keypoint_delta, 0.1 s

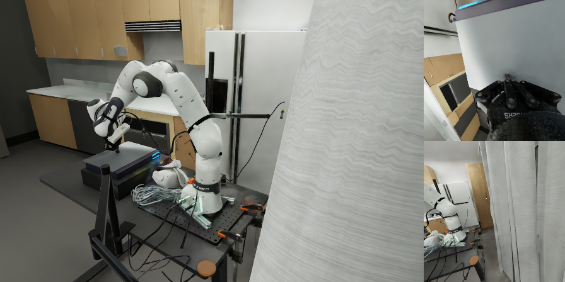R -552 597 1362, 9 92 37, -46 37 -81, 0. Camera 750, 0 37 93, 100 0 0

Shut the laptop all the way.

R502458484517486533482516468
